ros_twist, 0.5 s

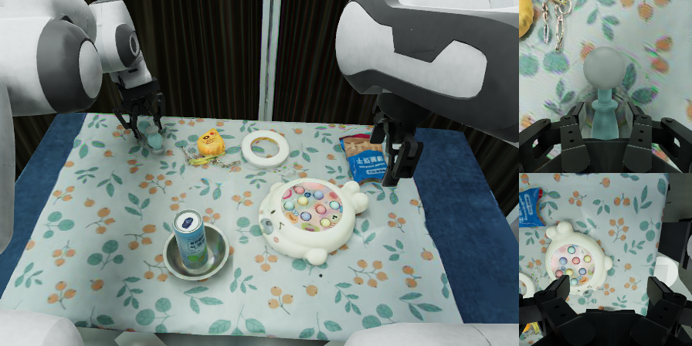R 328 -238 311, 0 1 -100, -100 -2 0, 85. L 683 256 32, -20 -14 -97, -55 84 -1, 46. Camera -94 -39 752, 66 -1 -75, 1 -100 3

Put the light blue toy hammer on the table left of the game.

right_twist: {linear: {x: 0.000, y: 0.000, z: 0.000}, angular: {x: 0.00, y: 0.00, z: 0.00}}
right_gripper: {position: 0.085}
left_twist: {linear: {x: 0.000, y: 0.000, z: 0.000}, angular: {x: 0.00, y: 0.00, z: 0.00}}
left_gripper: {position: 0.003}
